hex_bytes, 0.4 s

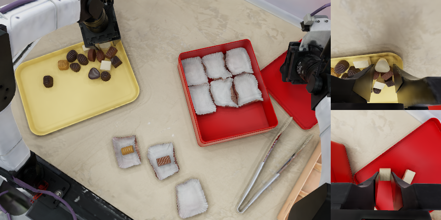R 330 715 317, -2 72 69, 100 0 3, 26. L -173 727 398, -9 95 31, 97 1 25, 43. Camera 751, 0 96 27, 100 0 0

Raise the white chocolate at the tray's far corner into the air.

80E7FD7FE800800800D367FF8047FE8008008007EA
